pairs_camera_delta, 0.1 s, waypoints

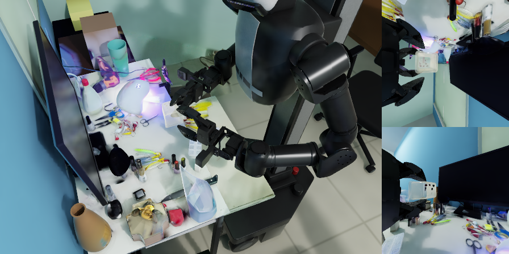R -74 -65 1174, -63 60 -49, 1 64 77, 58. L -58 -39 1149, -83 -43 36, 0 -64 -77, 92. Camera 1047, 0 -64 -77

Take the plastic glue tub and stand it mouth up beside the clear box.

R: position x=+0 y=+0 z=+0 rotation rx=+0.0 ry=-0.1 rz=+0.0 grip=-41 | L: position x=-6 y=-2 z=+3 rotation rx=-0.2 ry=+0.0 rz=+0.0 grip=+1
